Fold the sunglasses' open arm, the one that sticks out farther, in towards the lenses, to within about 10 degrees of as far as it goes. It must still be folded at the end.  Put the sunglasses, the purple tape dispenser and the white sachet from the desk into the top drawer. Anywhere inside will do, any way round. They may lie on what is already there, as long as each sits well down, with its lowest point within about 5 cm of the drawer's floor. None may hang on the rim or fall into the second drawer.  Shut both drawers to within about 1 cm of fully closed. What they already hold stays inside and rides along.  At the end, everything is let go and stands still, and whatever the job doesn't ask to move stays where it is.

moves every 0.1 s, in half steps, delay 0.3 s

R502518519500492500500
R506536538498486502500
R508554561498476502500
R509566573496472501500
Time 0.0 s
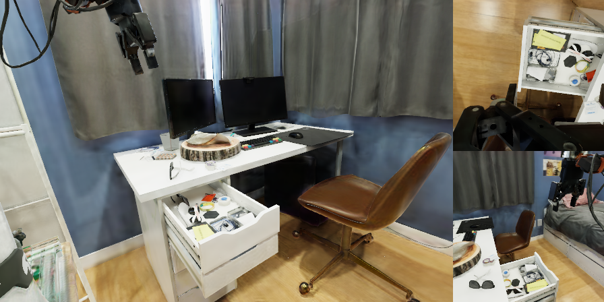C516 R455491390518598507435507576084e382429282

R510572580495470503500
R510572582495468503500
R509568584496468501500
R509564586496466501500
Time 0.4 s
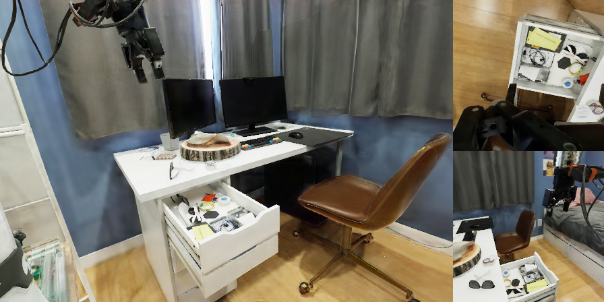C516 R455498397516598507428507569084e387426287

R507540565496474499500
R506538569496474501500
R505540575498472500500
R505548583498468500500
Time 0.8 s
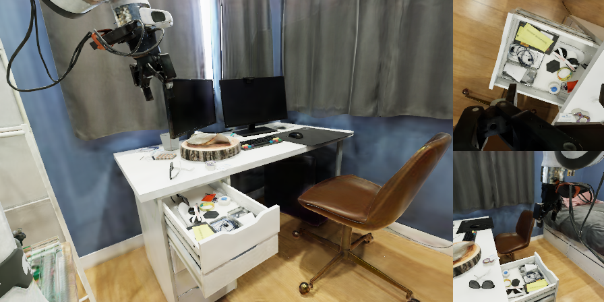C516 R456509407513599507419507559084e395421296

R505536566498476500500
R504540570496476501500
R505542577496472501500
R503550586498468502500
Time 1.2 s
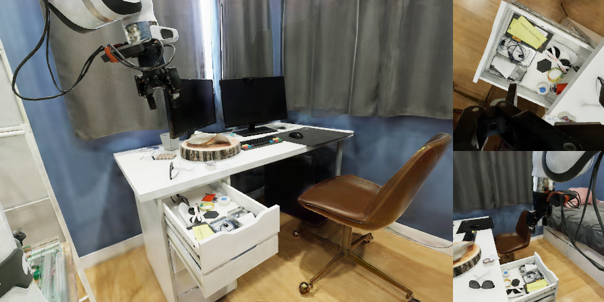C516 R455516416512599508413507548084e402419304

R502538570498476502500
R501542574498476502500
R500544580498472500500
R498548589498468500500
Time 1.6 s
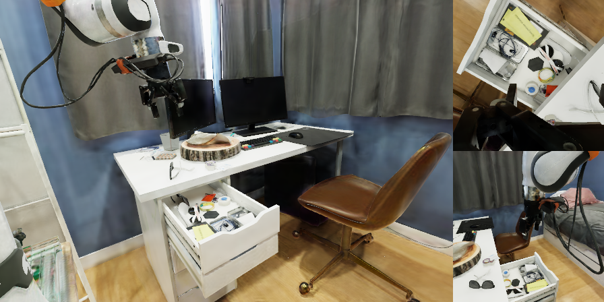C516 R455523424510599507408507538084e409418313

R498538571500476502500
R497540575500474502500
R498542579500472502500
R494548589498468502500
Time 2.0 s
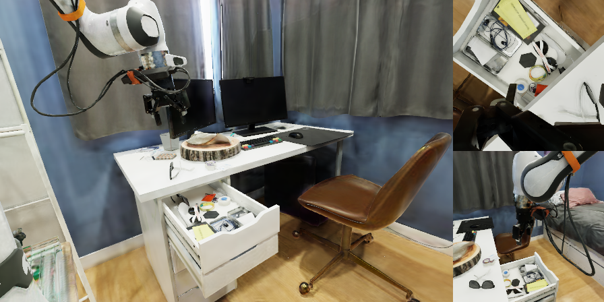C516 R454531434509599506403507525084e418420323

R495536573500476502500
R492540578500474502500
R493542582500472502500
R489548592498468502500
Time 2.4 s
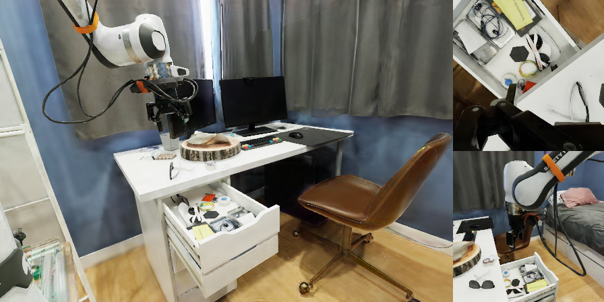C516 R452538443507600505401506513084e425423332

R491536574500476502500
R490540578500476502500
R490542580498472502500
R486546589498468502500
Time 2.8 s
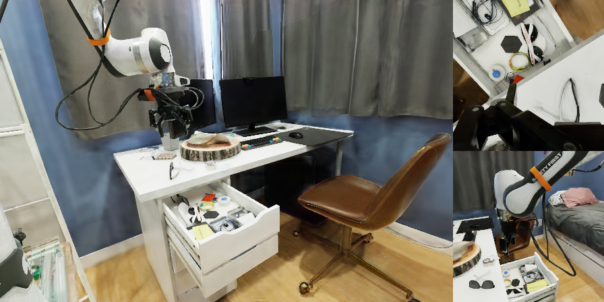C516 R451543450505600505400505502084e431427340

R489534571498476502500
R489538573496476501500
R489538575496472501500
R485542585496468501500
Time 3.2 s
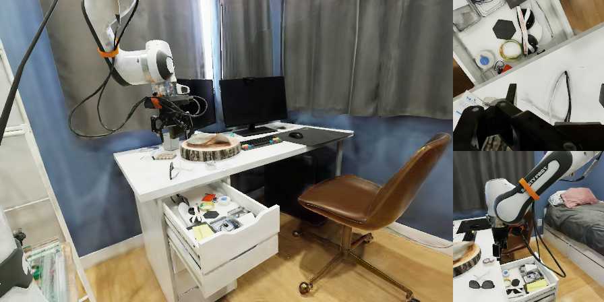C516 R448550460504600505401504490084e436433349

R490532567496476501500
R487536571496476501500
R487538575496474499500
R483538580496472499500
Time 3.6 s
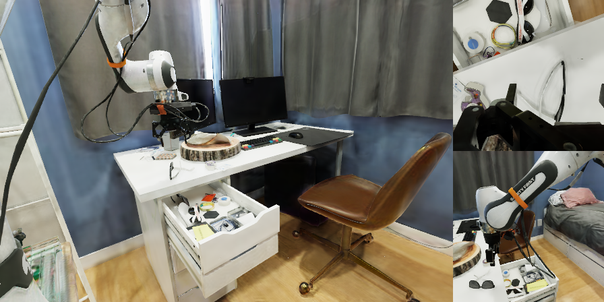C516 R445556469502600504403503478084e439440358

R488532569496476499500
R489528563496478499500
R494524558498480500500
R497520553498482500500
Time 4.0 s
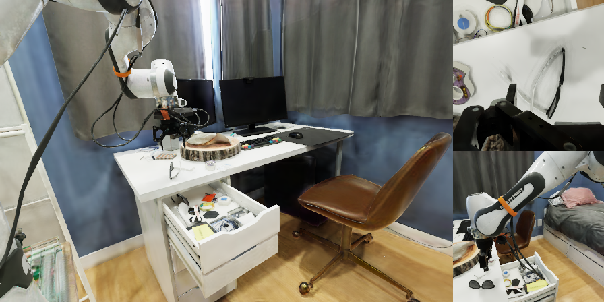C516 R441562477501600502406501467084e440449366

R499516547498484498500
R500512541498486498500
R501508535498488498500
R502506531498490498500
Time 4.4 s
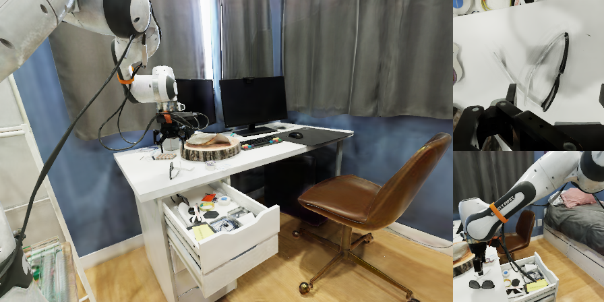C516 R438567485499600501409500458084e440457372

R504506529498490498500
R505506527498490498500
R503506527498490498500
R506502522499492496500
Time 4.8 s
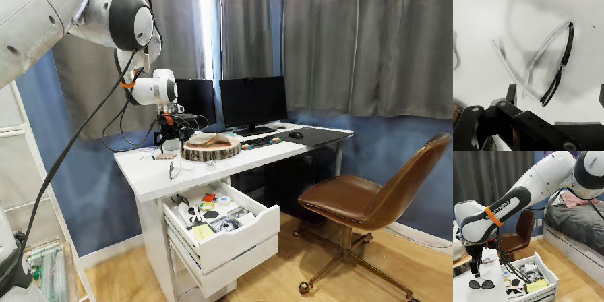C516 R437569488499600501411499455084e440461375

R507500516499494496500
R510496512499496496500
R510496510
R511494508
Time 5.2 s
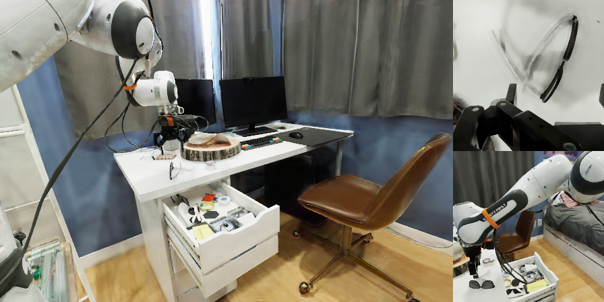C516 R436570490498600500412498453084e439464376

R511494508
R509496506
R505498505
R504500503
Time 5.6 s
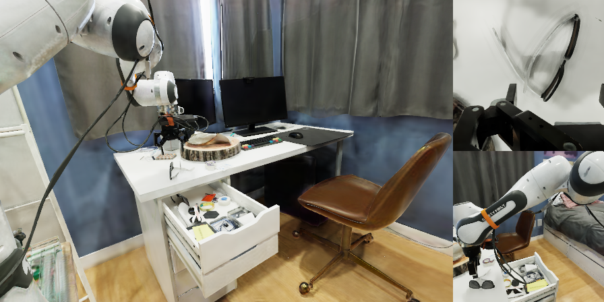C516 R436570491499600500412499452084e439465377

hold
hold
hold
hold
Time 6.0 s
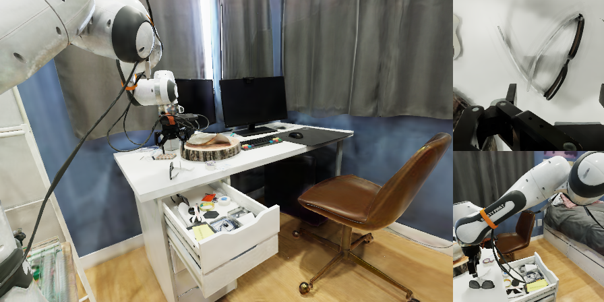C516 R437569492500600500413500451084e439465378

hold
R498526512
R493552525500498500500
R490576537
R490584541500496500500
R492578541
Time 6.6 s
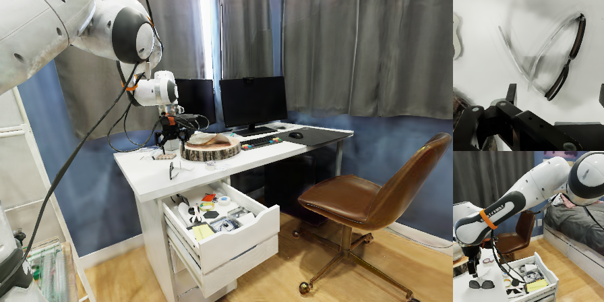C516 R437570492500600499413500451084e438467378

R495556536
R501544527
R505534517
R506528511
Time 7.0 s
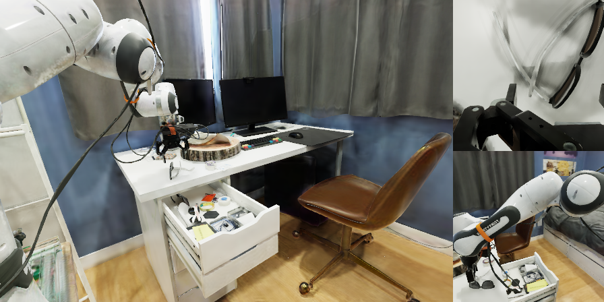C516 R435582496501600499414500449084e436476383

R505520507502500502500
R503516505
R504516503
R504516501
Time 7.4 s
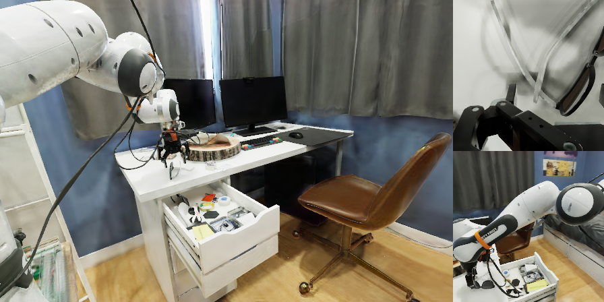C516 R435588498501600499414500449084e435483384

R504518499
R504518499
R504516501
R502510502
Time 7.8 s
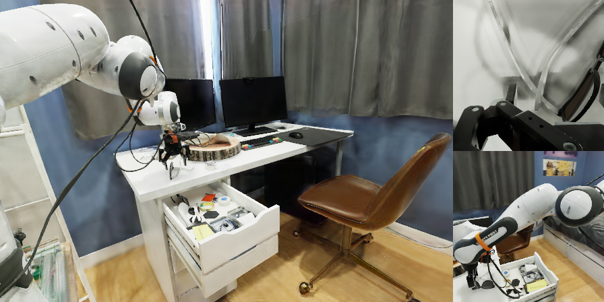C516 R436590497500600498414499449084e435484385

R501506504
R501504504
R501502504
R501502504
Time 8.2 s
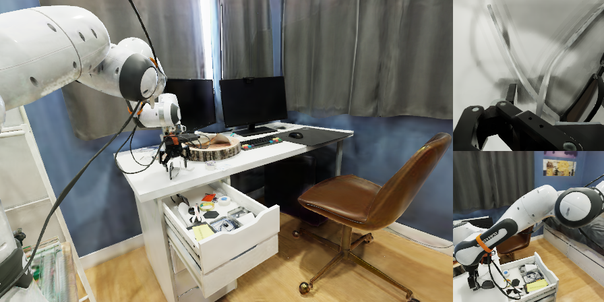C516 R436592496500600497414499449084e435485385

hold
hold
R499502496
R497500495
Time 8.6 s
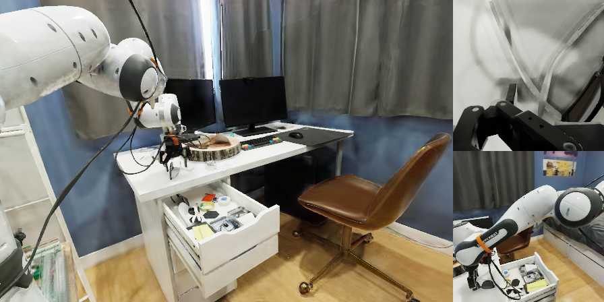C516 R436592497500600499414500449084e435485385

R496496497
R496494497
R496494497
R496494497
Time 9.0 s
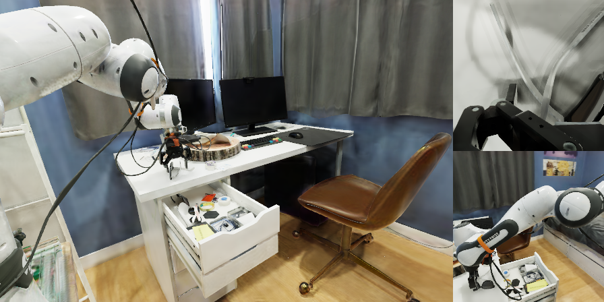C516 R437593497500600500414500449084e436485385

R498494498
R498494498
R500496498
hold
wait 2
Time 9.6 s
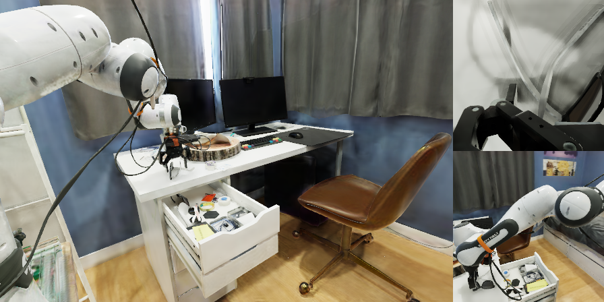C516 R436593497500600500414500449084e436485385

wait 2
R500496500500500500489
R500494500500500500489
R500492500500500500481
R500492498500500498490
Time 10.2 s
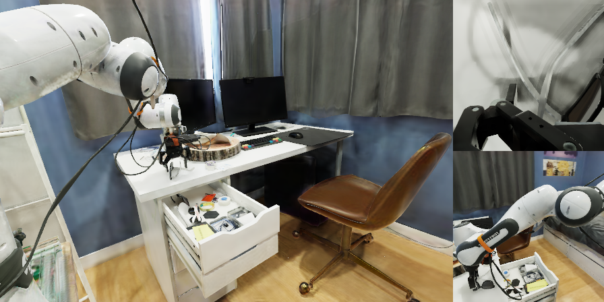C516 R436592497500600500414499449082e436484385

R500492498500500500479
R500492498500500500488
R500494498500500500477
R500494498498500500486
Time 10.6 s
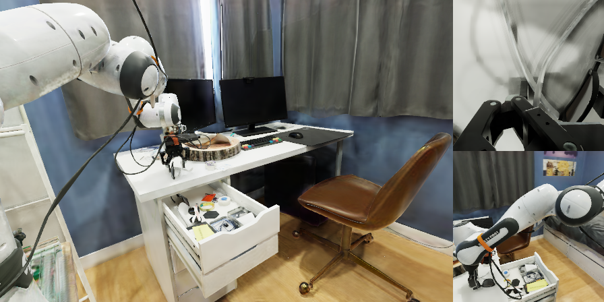C516 R436591497500600500414500449062e436484384

R500496498498500500471
R500498498498500500479
R501500496498500500485
R501500496498500500486
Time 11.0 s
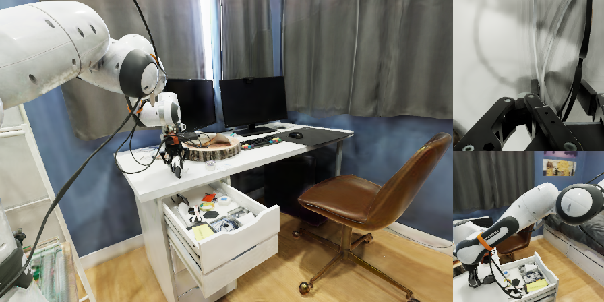C516 R436590497500600500414500449039e436483384

R501490496498500500486
R501482496
R500460498
R500440498
R499426496
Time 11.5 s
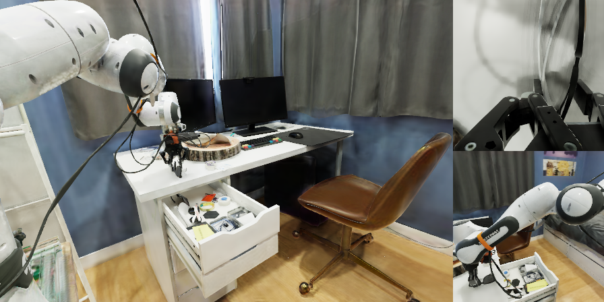C516 R436590497500600500414500449035e436482384

R499420496
R497442493
R496468491
R494490491
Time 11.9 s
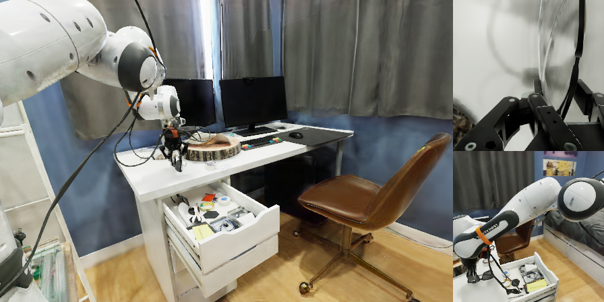C516 R437582498501600500414501448035e436479383

R493502493
R493504494
R494502499
R494500501
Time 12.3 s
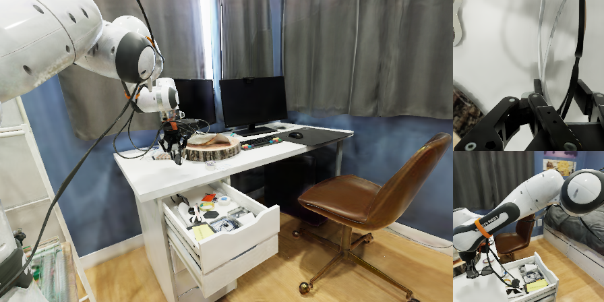C516 R437576497502600500415502448035e436475382

R496498501
hold
hold
hold
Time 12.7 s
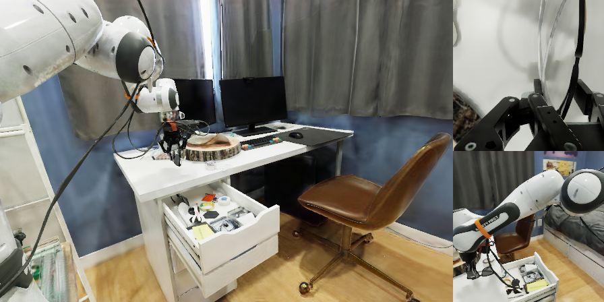C516 R436577497500600499414500449035e436475382

hold
R520500482
R538502463500498500490
R555504442500496500490
R564502429
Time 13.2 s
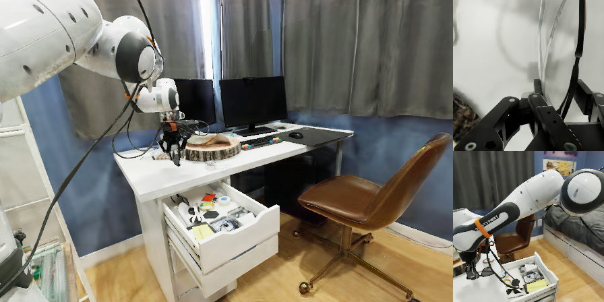C516 R436577497500600499414499449035e437474381

R563502423502494500490
R559500420504494501490
R553500419504494501490
R551498419504494501490
